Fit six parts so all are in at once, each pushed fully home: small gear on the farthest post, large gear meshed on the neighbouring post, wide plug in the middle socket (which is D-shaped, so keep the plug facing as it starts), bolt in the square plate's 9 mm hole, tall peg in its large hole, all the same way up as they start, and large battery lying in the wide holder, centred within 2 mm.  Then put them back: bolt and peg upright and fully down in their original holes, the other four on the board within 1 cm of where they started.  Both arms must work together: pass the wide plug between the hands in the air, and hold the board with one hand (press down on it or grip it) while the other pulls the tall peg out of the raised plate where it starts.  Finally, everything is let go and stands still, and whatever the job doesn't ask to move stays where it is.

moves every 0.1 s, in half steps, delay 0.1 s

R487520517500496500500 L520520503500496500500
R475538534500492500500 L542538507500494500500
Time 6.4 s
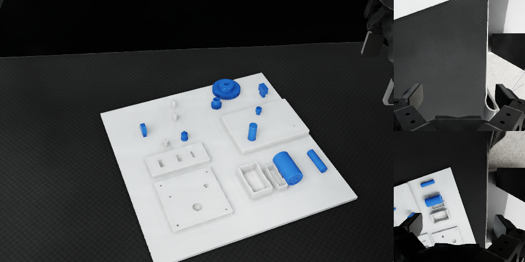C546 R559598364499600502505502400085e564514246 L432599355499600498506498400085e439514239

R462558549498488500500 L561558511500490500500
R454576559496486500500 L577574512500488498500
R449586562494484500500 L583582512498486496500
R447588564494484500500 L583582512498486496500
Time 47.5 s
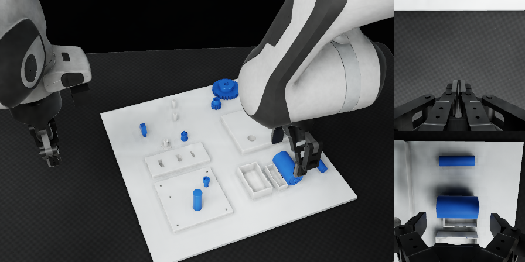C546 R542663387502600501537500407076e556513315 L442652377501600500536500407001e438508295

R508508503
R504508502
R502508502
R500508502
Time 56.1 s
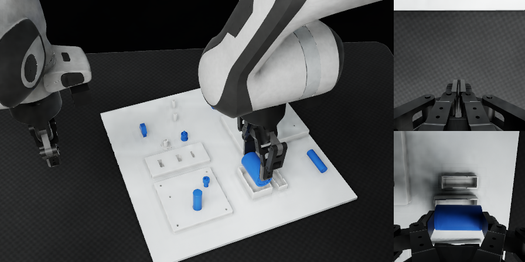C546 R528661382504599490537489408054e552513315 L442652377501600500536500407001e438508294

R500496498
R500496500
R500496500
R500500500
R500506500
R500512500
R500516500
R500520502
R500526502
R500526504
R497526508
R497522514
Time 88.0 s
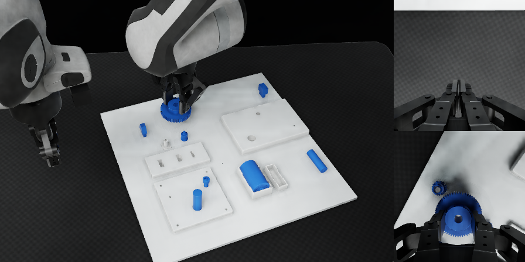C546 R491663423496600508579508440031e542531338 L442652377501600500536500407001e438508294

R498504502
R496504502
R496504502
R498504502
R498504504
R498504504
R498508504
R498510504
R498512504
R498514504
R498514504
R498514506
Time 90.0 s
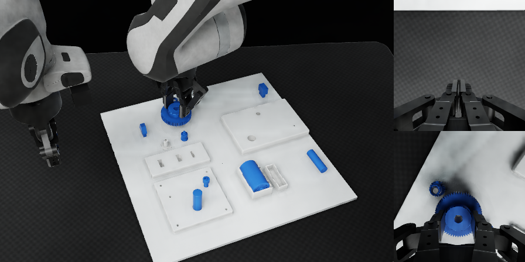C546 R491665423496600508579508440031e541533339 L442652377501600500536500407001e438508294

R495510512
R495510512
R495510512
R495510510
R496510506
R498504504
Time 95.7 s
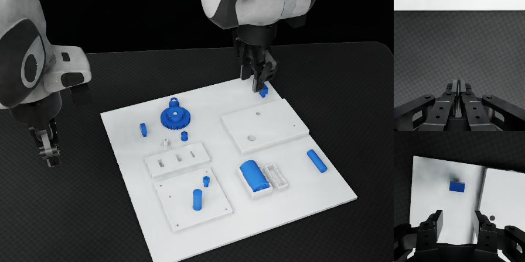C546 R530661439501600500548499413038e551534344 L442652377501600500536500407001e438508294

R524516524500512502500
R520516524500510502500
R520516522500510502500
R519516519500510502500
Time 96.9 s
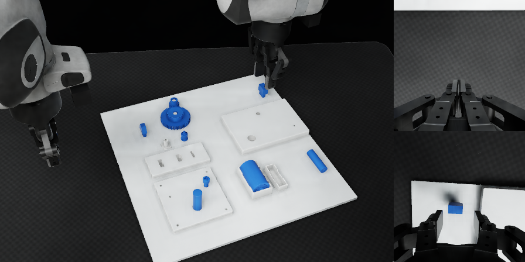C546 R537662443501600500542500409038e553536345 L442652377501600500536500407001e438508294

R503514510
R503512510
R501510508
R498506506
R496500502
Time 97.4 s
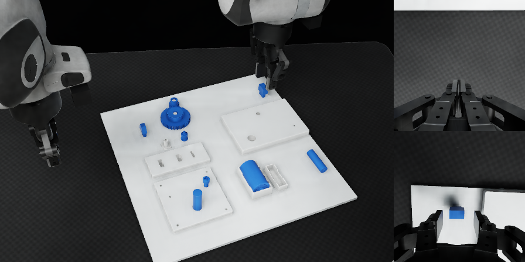C546 R538664444501600500540499408038e554537346 L442652377501600500536500407001e438508294

R494498500
R496496498
R498496498
R500496498
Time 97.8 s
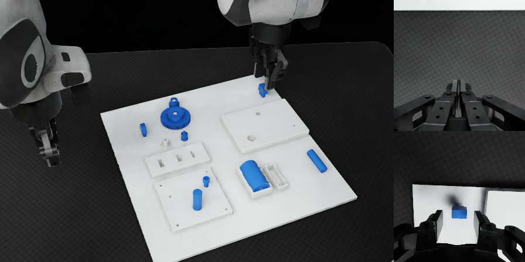C546 R537664444500600500540500408038e554538347 L442652377501600500536500407001e438508294

R502496498
R502496498
R502496498
R500496498
R500496498
R500506496
R500514496
R502518496
R502522496
R502528498
R502530498
R502530500
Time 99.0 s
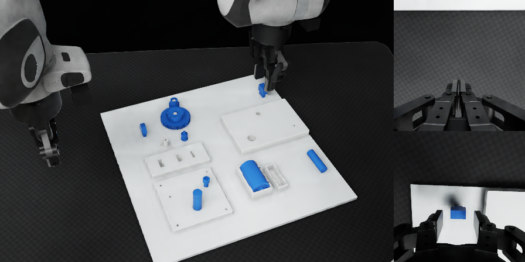C546 R537665444500600499540499408038e554538347 L442652377501600500536500407001e438508294

R502530502
R500526506
R502522506
R501518508
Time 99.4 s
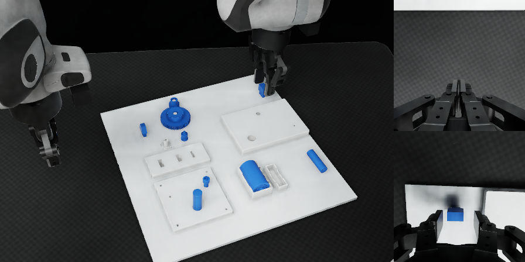C546 R537667443500600498540498408038e554539348 L442652377501600500536500407001e438508294

R501514508
R501512508
R501512508
R502512506
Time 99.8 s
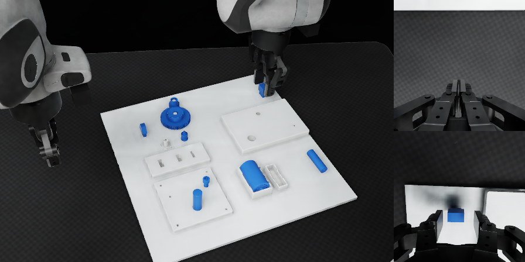C546 R537668443500600499540499408038e554540348 L442652377501600500536500407001e438508294

R502510504
R502506502
hold
hold
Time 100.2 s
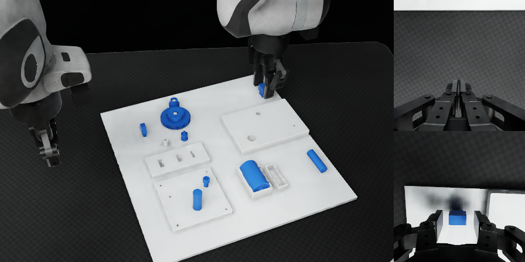C546 R537670444500600500540500408038e554541349 L442652377501600500536500407001e438508294

R502496502
R502496502
hold
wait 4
R500500498500500498462
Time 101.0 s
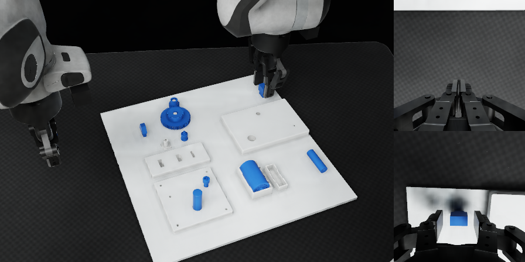C546 R537669444500600500540500408038e554541349 L442652377501600500536500407001e438508294

R500500498500500498462
R500500498500500498462
R500500498500500498478
R500500498500500498481
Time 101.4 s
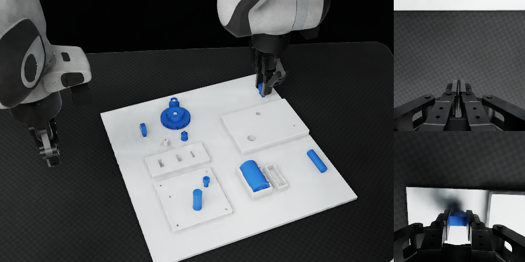C546 R537669444500600500540500408020e554541349 L442652377501600500536500407001e438508294

R500500498500500500481
R500500498500500500481
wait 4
R500488498
R500478498
R485462481
R469448462498500498490
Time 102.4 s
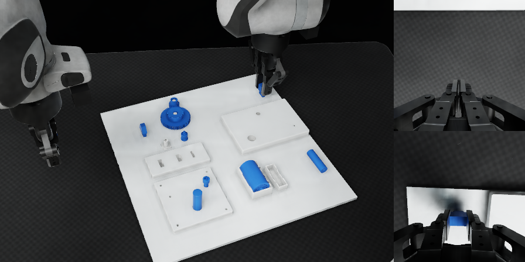C546 R537669444500600500540500408020e553540348 L442652377501600500536500407001e438508294

R452446440
R442448421
R438460411496502496490
R439470407
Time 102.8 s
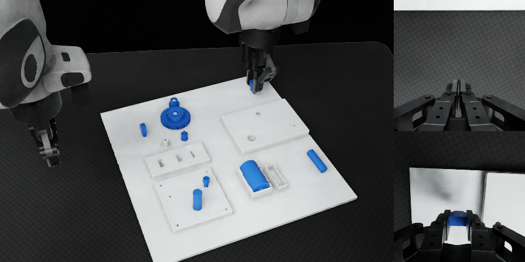C546 R530664440501600501540500408020e551536345 L442652377501600500536500407001e438508294

R441480407
R442486410498502496490
R444488414
R444490418
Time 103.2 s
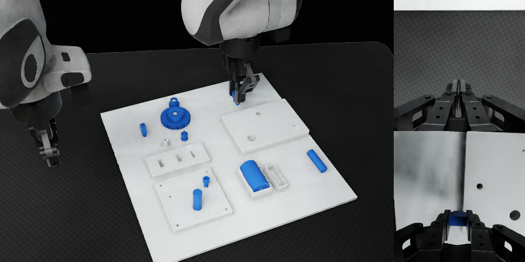C546 R520662428504600498539497408020e547530339 L442652377501600500536500407001e438508294

R442490420500502498490
R444488420
R442488420500502498490
R442488420
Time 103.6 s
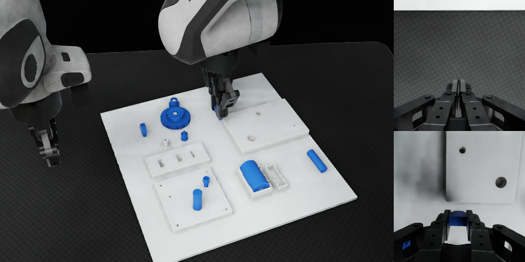C546 R511662417505600497539496408020e544527334 L442652377501600500536500407001e438508294

R444488422502500498490
R445490424502500498490
R453492430
R458494439502502498490
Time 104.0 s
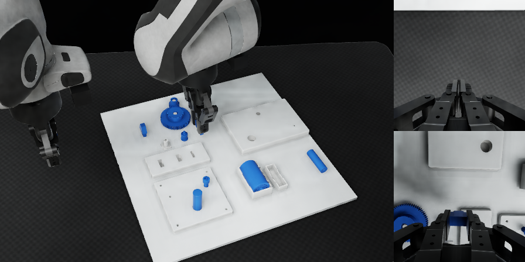C546 R503662408507600497539495408020e541525331 L442652377501600500536500407001e438508294

R475494458
R481496464
R484498469
R488496475
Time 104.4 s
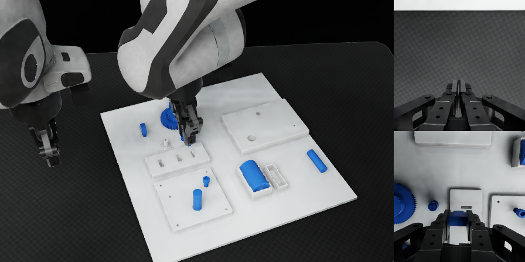C546 R496663400508600497538494408020e538524328 L442652377501600500536500407001e438508294

R486496473
R486496475
R488496477500500500490
R491500481
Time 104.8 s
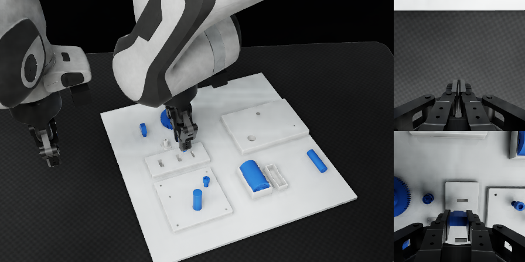C546 R494664398509600497538494408020e537524327 L442652377501600500536500407001e438508294

R493504483
R497504486
R497510490
R499512492
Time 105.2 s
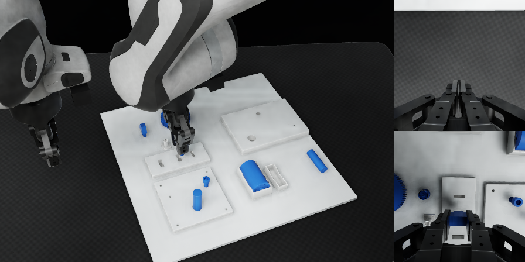C546 R494664396509600497538494408020e537524327 L442652377501600500536500407001e438508294

R496512494
R496510496
R496508498
R496508498
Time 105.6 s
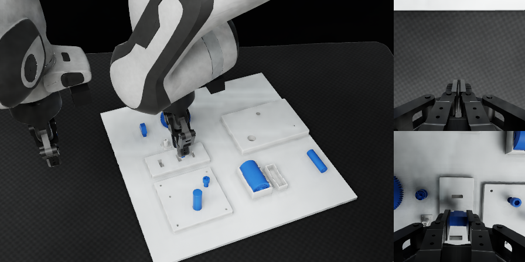C546 R494665396509600497538494408020e537524327 L442652377501600500536500407001e438508294

R494508498
R496508498
R496506498
R498504500
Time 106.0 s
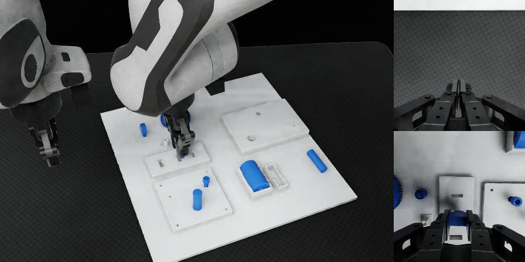C546 R493665395509600497538494408020e537524327 L442652377501600500536500407001e438508294

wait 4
R500502504
R500504504500500502490
R500506504
R500510504
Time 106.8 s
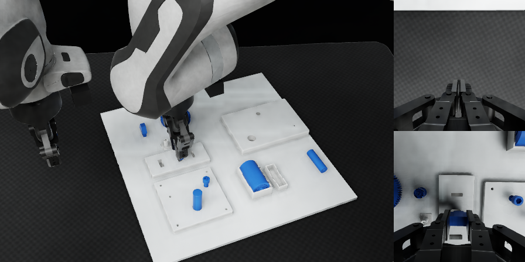C546 R493666395508600498538495408020e537524328 L442652377501600500536500407001e438508294

R500510504
R498510504
R498506506
R495504508
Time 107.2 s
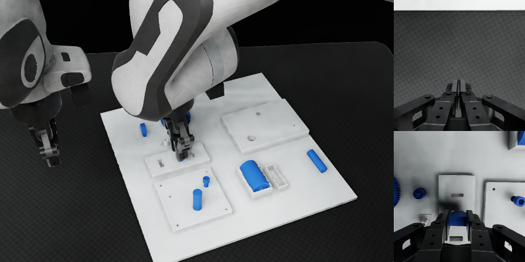C546 R493667395508600498538495408020e536525328 L442652377501600500536500407001e438508294

R493502508
R493504510
R493506508
R495508508
R495508508
R495508508
R495508508
R495508508
R495508508
R496508506
R498506504
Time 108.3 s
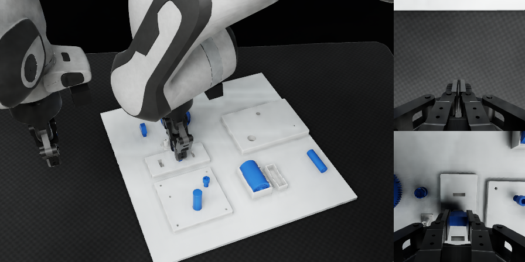C546 R493668396508600498538495408020e536525329 L442652377501600500536500407001e438508294

hold
R498496502
R498492504
R498492504
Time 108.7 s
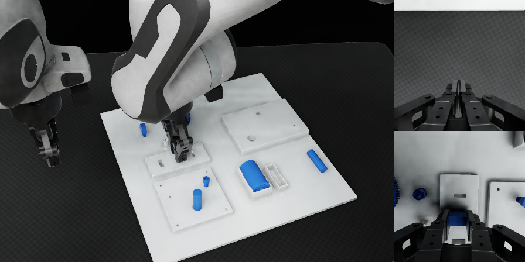C546 R493669396508600497538494408020e536526330 L442652377501600500536500407001e438508294

R498492504
R498492504
R498492502
R498492502
R498494502502500506490
R500498500503500510490
R502502500505500516490
R504504498507500521490
R502504498505500516490
R502504498505500512490
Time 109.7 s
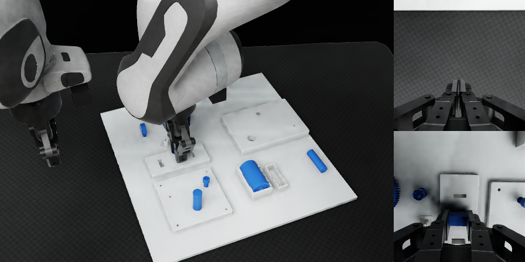C546 R493670396503600498538497408020e538526330 L442652377501600500536500407001e438508294

R502502498503502508490
R502502498502502506490
R502502498502502506490
R502502498502502506490
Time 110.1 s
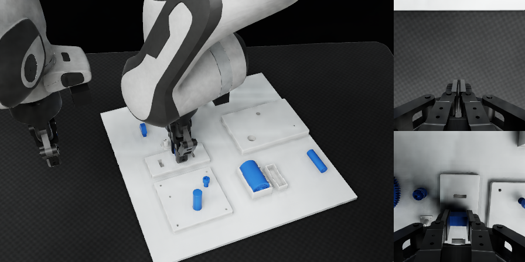C546 R493670396502600499538498408020e539525330 L442652377501600500536500407001e438508294

R502502498502500506514
R502502498502500504514
R502502498502500504514
R502504496500500502508
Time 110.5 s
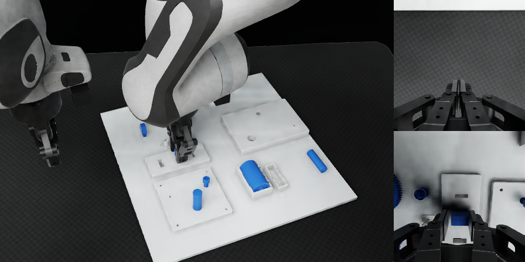C546 R493670396500600499538499408025e539525330 L442652377501600500536500407001e438508294

R509506489
R509506489
R509506489
R509506489
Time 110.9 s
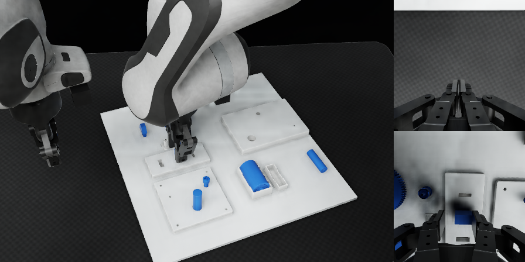C546 R492669397498600500538501408033e539525330 L442652377501600500536500407001e438508294

R507504490
R502502494
hold
R498480500
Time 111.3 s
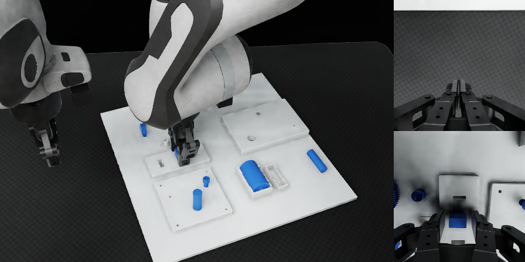C546 R493670396499600499538500408033e539525330 L442652377501600500536500407001e438508294

R498460500
R498442500
R500428498
R499444520498486498517
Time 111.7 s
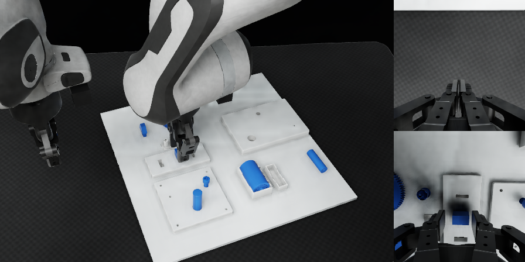C546 R493667397498600500538501408033e539524329 L442652377501600500536500407001e438508294

R495466542498472498517
R491488566498460498516
R490504583498456498500
R487516591496456496500
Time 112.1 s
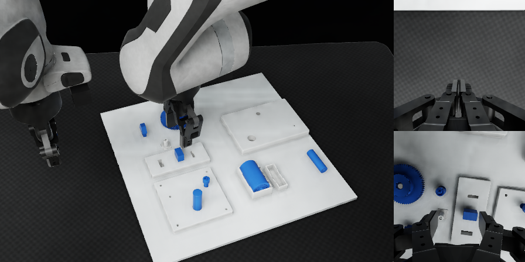C546 R493661402498600501551502414050e541523328 L442652377501600500536500407001e438508294

R485526595496458496500
R485530589496460496500
R486528583498464494500
R492522560498474494500
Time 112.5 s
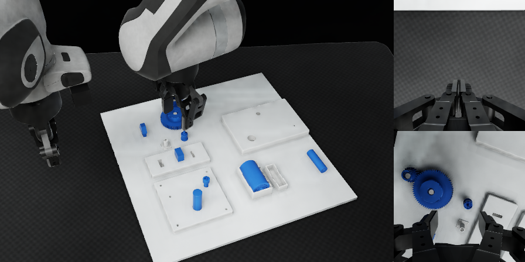C546 R492662413498600501567502426050e540528334 L442652377501600500536500407001e438508294

R492518552498478494500
R495514546498480496500
R497510540498484496500
R499516536498488496500
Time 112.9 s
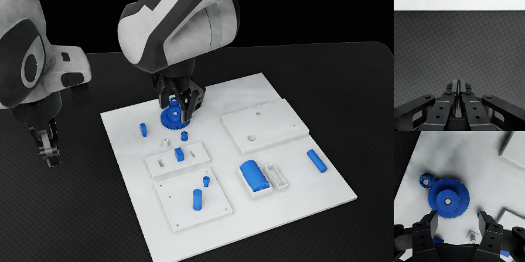C546 R490664419498600501575502434050e540532338 L442652377501600500536500407001e438508294

R502520532498490494500
R500522528498490494500
R500524522498492494500
R501526520498496496500
